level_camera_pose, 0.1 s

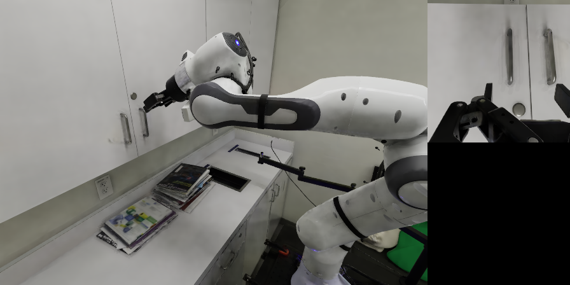R -188 186 674, -69 55 48, -57 0 -82, 77. Camera 866, 0 42 91, 100 0 0
R453546419431555548443500418077

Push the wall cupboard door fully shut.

R458548419430553548443500418088
